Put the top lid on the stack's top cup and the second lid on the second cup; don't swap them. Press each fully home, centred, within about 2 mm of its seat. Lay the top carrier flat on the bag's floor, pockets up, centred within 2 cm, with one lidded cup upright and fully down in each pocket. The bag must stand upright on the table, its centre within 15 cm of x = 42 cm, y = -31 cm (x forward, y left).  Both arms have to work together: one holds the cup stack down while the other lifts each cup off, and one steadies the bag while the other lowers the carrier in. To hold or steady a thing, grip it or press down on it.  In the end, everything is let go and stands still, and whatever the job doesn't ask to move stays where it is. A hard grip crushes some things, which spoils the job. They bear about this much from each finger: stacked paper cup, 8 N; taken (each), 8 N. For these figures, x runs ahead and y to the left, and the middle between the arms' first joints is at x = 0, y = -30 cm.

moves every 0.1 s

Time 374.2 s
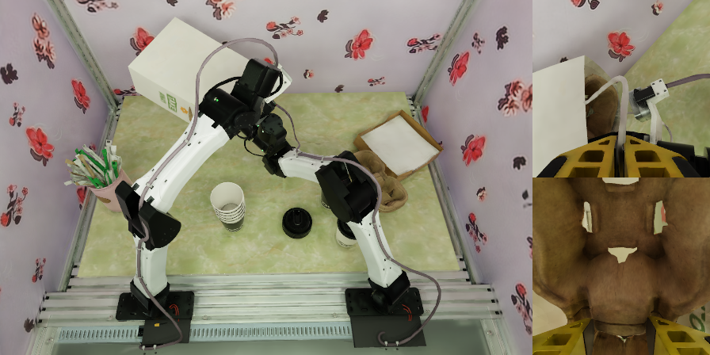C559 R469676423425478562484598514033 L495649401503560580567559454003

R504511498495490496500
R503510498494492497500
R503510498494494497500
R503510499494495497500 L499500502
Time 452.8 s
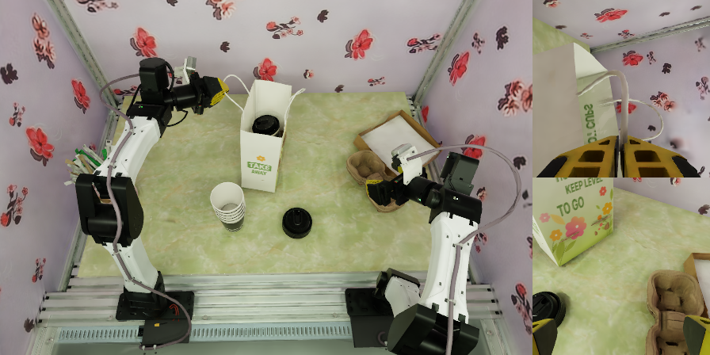C559 R570677364454556569582498557083 L468658414590520539528405484003

L496495501504501501498
L496495501504501501498
L497495501504501501498
L498495501504500501498
L498495501504500500498
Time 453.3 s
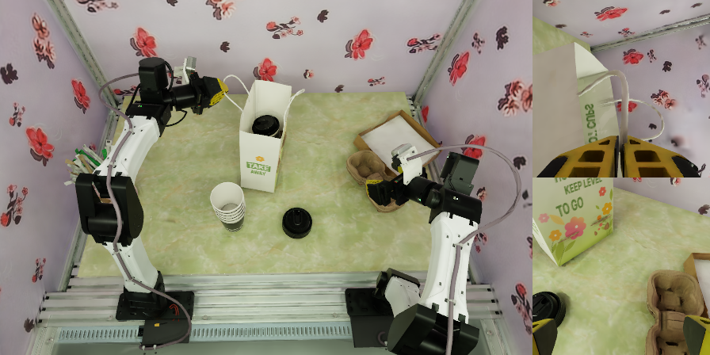C559 R570677364454556569582498557083 L468659414590520538528405483003

L498495501504500500498
L498494501503500500498
L499495501503499500498
L499495502503499500498
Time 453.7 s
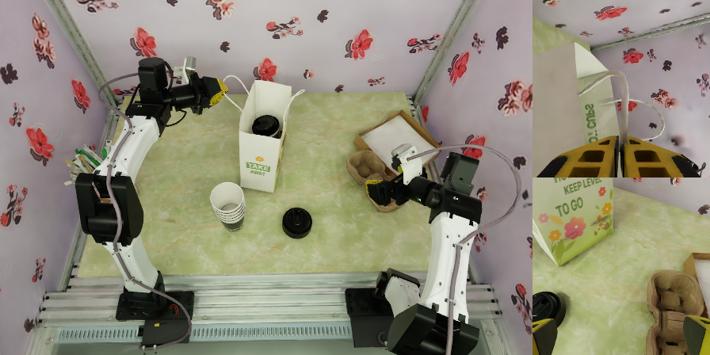C559 R570677364454556569582498557083 L468659414590520538528406483003

L499495501
L500492498499499500498
L501489496496499501498
L503478494496499501498
L504467492497499500498
L507450492503500497498
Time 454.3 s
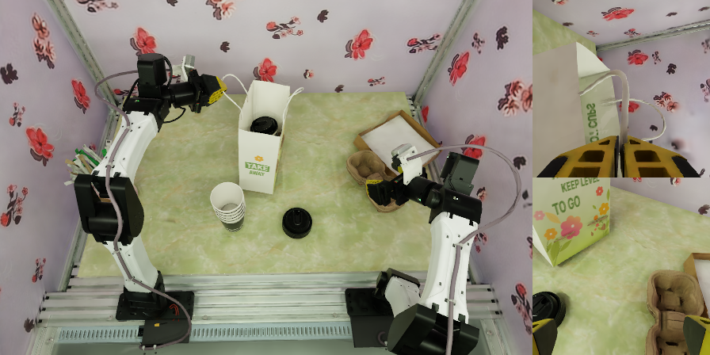C559 R570677364454556569582498557083 L467657414589525539531405490003

L509433493510501495498
L511422493517501490498
L514415490522501485498
L513429488520501487498
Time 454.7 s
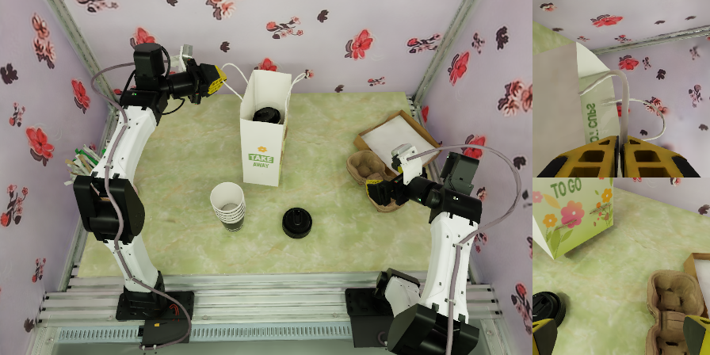C559 R570677364454556569582498557083 L468649416589520541526404489003

L513436484518501484498
L512442479515500482498
L513441474514499479498
L512433473517500482498
